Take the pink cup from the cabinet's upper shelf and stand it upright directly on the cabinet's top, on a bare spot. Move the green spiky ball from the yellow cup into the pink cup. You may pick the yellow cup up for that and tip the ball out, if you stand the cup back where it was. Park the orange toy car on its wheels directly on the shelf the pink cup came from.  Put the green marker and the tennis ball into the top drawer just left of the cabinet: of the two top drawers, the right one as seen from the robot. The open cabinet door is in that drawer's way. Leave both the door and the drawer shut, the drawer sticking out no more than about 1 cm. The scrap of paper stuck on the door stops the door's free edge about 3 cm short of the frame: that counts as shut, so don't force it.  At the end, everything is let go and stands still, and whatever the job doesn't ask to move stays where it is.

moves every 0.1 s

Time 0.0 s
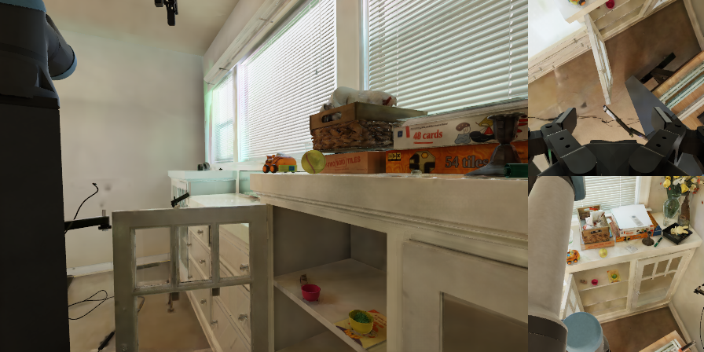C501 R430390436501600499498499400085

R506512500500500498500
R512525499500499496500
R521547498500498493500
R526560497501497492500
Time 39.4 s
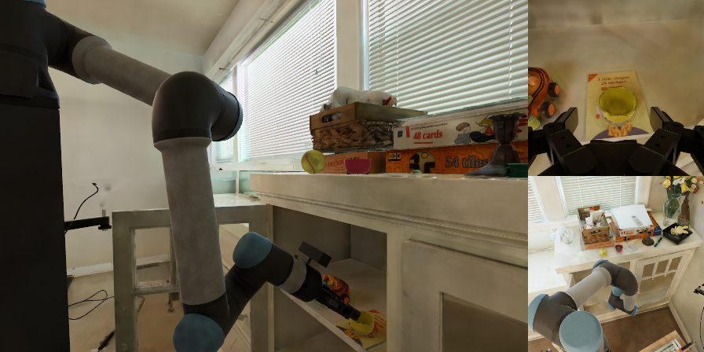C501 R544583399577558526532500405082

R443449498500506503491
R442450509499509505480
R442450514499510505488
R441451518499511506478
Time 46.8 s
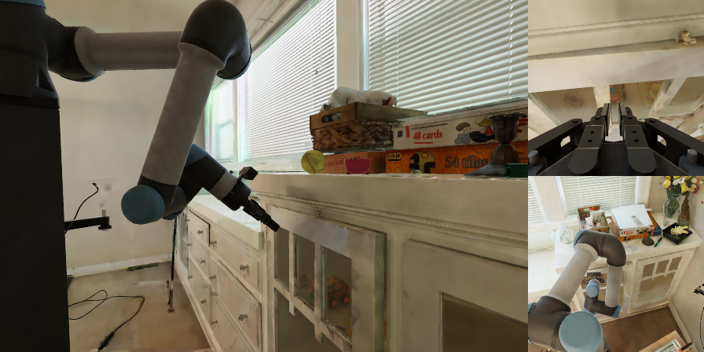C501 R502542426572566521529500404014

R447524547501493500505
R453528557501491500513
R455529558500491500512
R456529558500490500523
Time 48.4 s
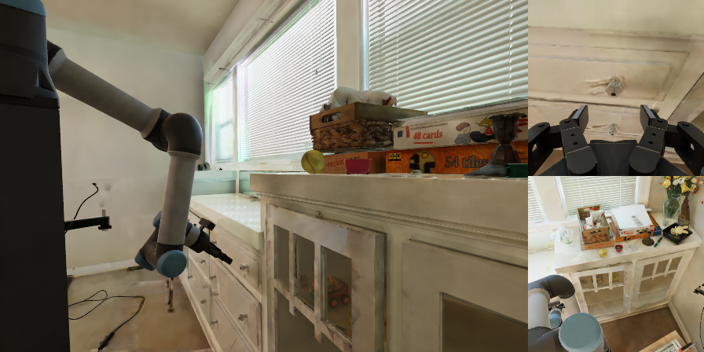C501 R461589495565564541554500416060

R496507502
R497502498
R497502498
R497502499
R497502499
R498501499
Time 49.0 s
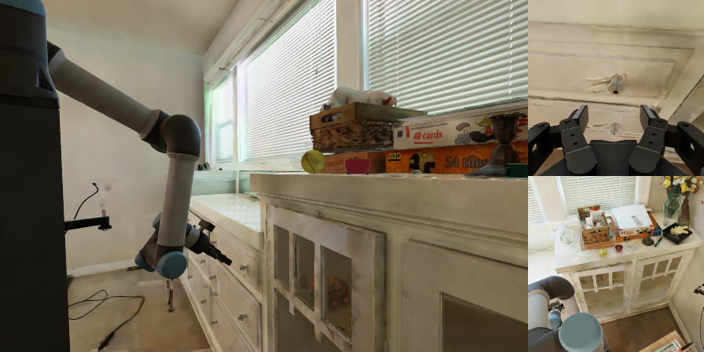C501 R460590495564564541554500416060

hold
R508507505500499500493
R518514510500499500493
R527520515500500500484
R528521515500500500491
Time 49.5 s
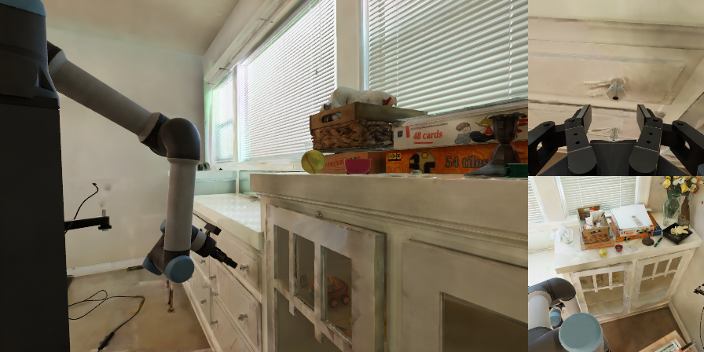C501 R466595499564564542555500416049

R526518514500500500492
R522516512
R517513510
R515513509
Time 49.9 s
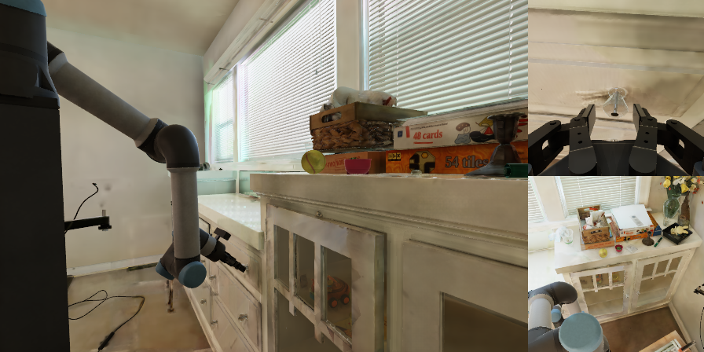C501 R473600503564564542555500416044

R510508504
R505503501
hold
hold
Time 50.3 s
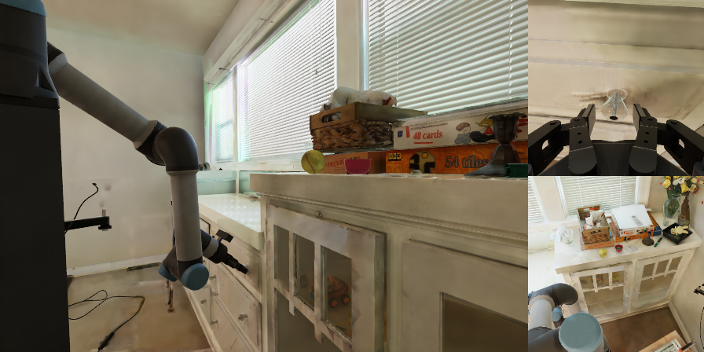C501 R475602504564565542555500416044

R502499501
R502499501
R502499501
hold
hold
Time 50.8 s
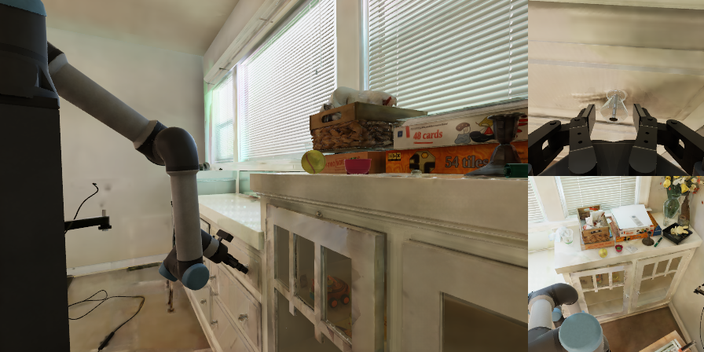C501 R475602504564565542555500416044

R501499500500500500460
R501499500500500500460
R501499500500500500460
R500500500500500500470
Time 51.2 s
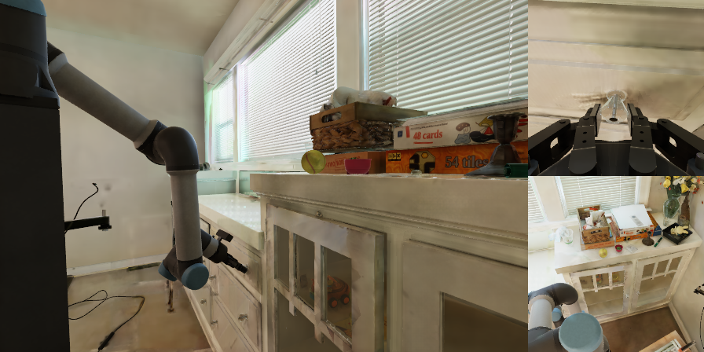C501 R475602504564565542555500416030

R500498501500500500470
R500498501500500499470
R499498500
R501498501
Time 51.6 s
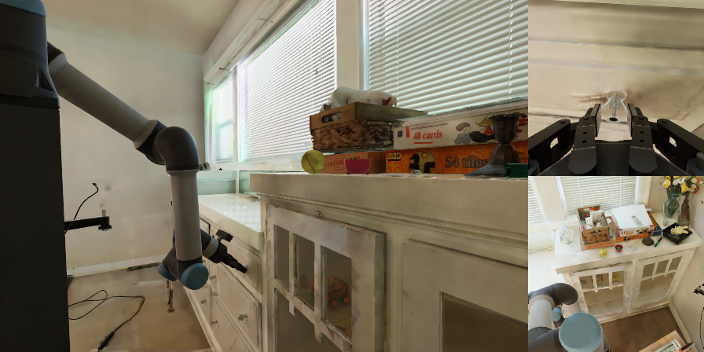C501 R475602504564565542555500416030

R500498501
R500498501
R493498497
R486498494
R470498486
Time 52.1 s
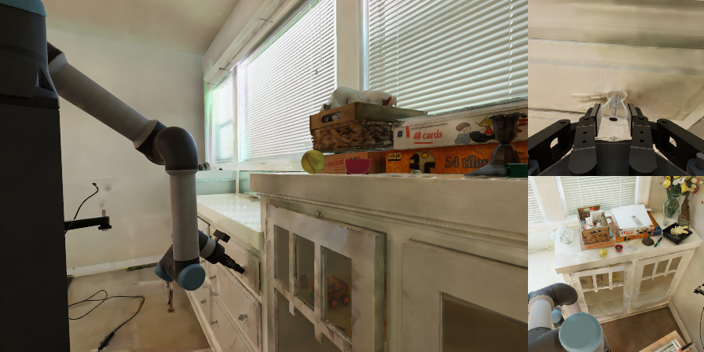C501 R471602502564565542555499416030

R460498481
R451498476
R450498475
R449498475
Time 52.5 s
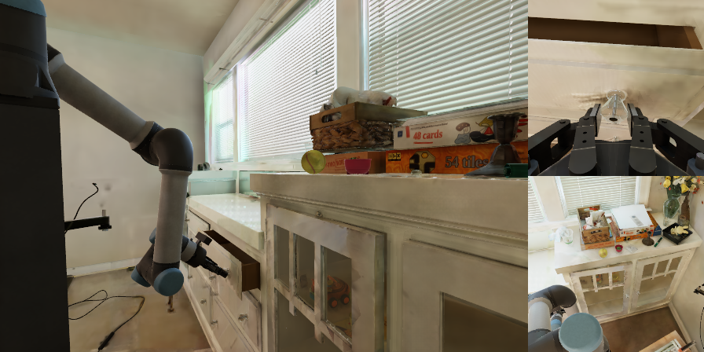C501 R454602493564565541555499416030

R448498474
R451498476
R453498477
R465498483
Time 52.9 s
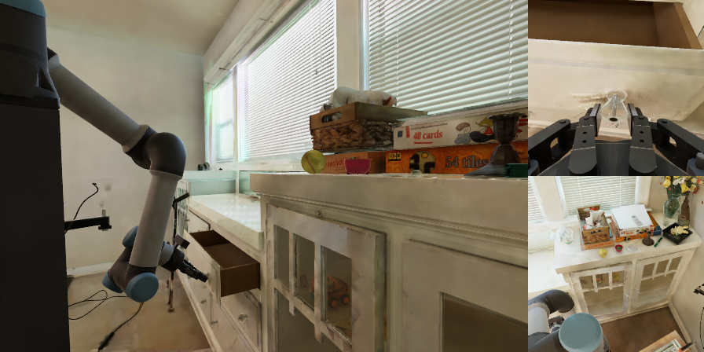C501 R438601485564565541555499416030

R473498487
R486499494
R493499497
R498499500501500500528
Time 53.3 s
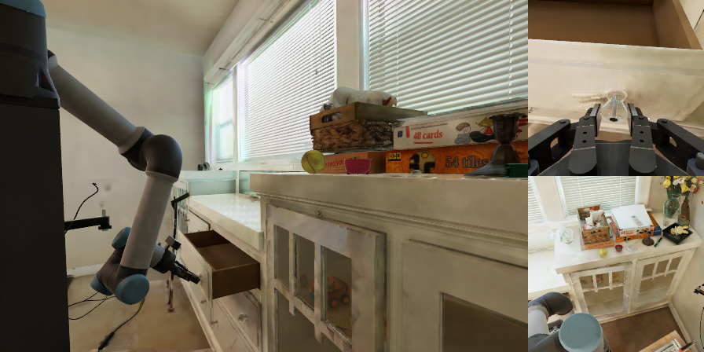C501 R433601482564565541555499416030

R499499500501500500528
R499499500501500500528
R499499500500500500522
R498500499500500500511
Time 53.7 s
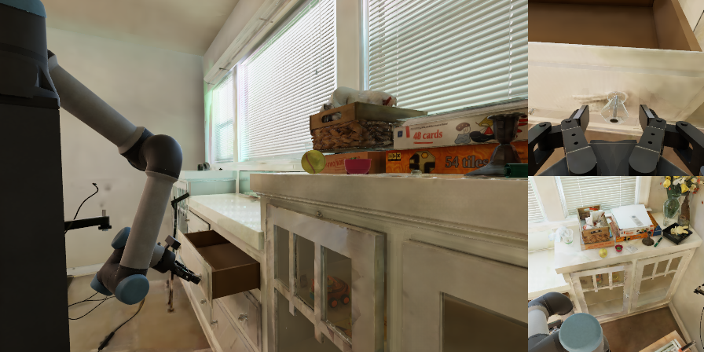C501 R433601482564564542555500416058

R499501499
hold
hold
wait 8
R495488497
